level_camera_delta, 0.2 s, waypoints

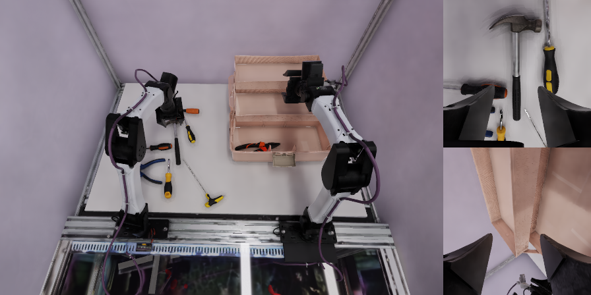R 243 681 703, 1 59 81, 0 81 -59, 66. L -225 849 648, -6 95 32, 99 0 17, 62. Camera 944, -1 85 52, 100 1 0

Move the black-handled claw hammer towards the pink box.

R500500500500500500499 L498525506499500500491
